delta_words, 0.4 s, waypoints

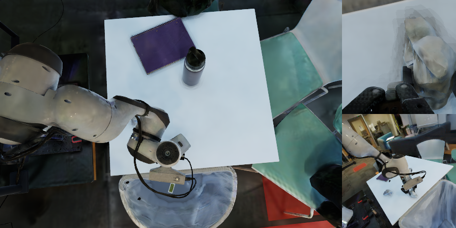R -11 1088 21, 0 100 -1, -99 0 13, 39. Camera 1116, 0 98 19, 100 0 0

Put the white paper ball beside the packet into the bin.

R right 2 down 4 near 1 ccw 1 close 39
